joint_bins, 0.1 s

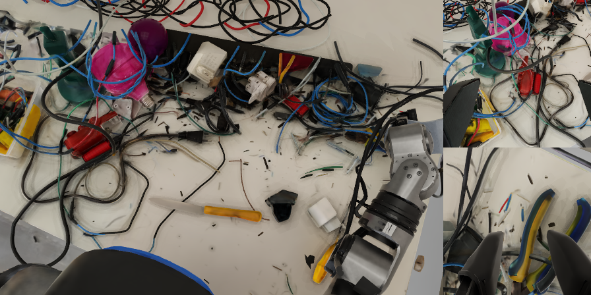R joints -61 -26 -16 40 73 34 -59, 425 -261 55, 57 -28 -77, -77 -50 -39, 36. L joints 43 67 88 -6 -40 50 -84, 162 342 238, 71 -40 -58, -48 -88 3, 82. Camera 91 -30 696, 29 10 -95, 33 -94 0

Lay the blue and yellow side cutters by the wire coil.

126 129 127 132 127 124 129 111 128 128 128 128 128 128 128 255
